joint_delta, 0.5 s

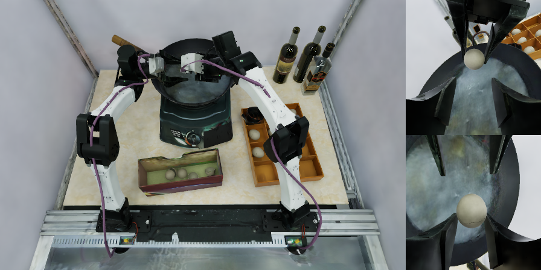R joints 30 124 135 -51 -19 -65, 495 1 272, 47 66 -59, 80 -2 60, 40. L joints -8 117 93 27 78 25, 485 71 285, 6 -100 2, -88 -6 -47, 58. Camera -154 -25 959, 48 3 -88, 0 -100 -4

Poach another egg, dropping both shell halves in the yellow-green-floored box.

R500501501499499500489 L481504512487480505501
